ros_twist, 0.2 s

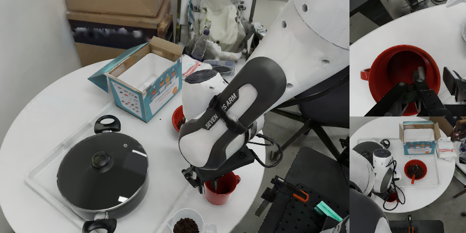R 352 42 67, -24 13 -96, 53 85 -1, 33. Camera 221 381 749, 39 -54 -74, -81 -58 0

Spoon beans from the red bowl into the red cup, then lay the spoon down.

twist: {linear: {x: -0.001, y: 0.001, z: 0.030}, angular: {x: 0.00, y: 0.00, z: 0.00}}
gripper: {position: 0.032}
